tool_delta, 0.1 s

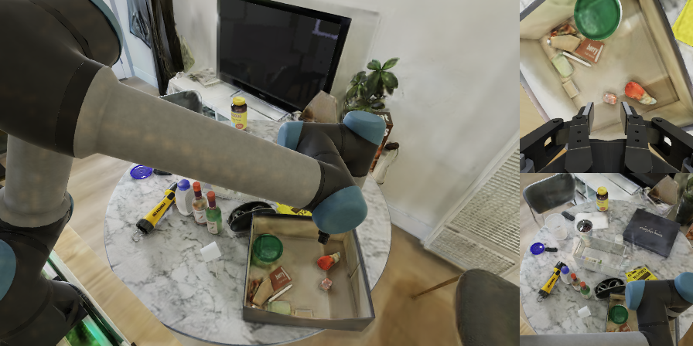R 187 529 357, -7 98 -16, 51 17 84, 32. Camera 729, 3 68 73, 100 -4 0

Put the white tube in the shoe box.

R601558476511497487500
